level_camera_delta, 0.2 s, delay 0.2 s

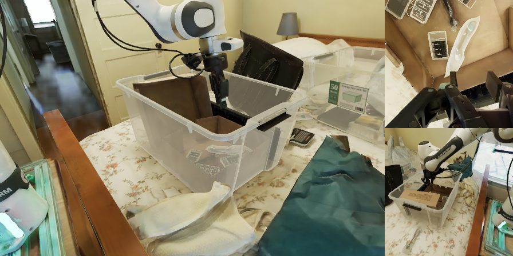R 82 331 725, 13 99 -11, -19 13 97, 42. Camera 538, -3 51 86, 100 5 0

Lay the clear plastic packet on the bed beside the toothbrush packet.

R509585493515541496499
